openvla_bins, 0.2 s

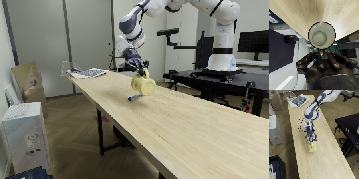R 41 -77 712, 37 65 -67, 91 -11 40, 17. Camera 266, 0 -97 -26

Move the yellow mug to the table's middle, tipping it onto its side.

132 140 116 115 114 117 0
